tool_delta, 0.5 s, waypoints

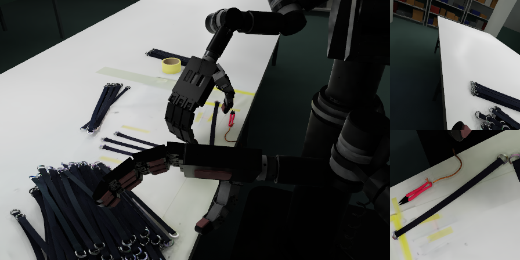R 62 585 936, 45 64 -63, -68 70 22, 104, tips -36 85 166, 35 195 215, 31 222 191, 29 241 160. L -20 495 410, -54 82 20, 75 35 57, 122, tips -34 -91 164, 69 -223 214, 66 -250 188, 62 -267 155. Camera 704, 0 57 82, 100 0 0

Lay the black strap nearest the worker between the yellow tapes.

R499476529478545541501t500500500i500500500r500499500 Lt500500500m499500500r499500500
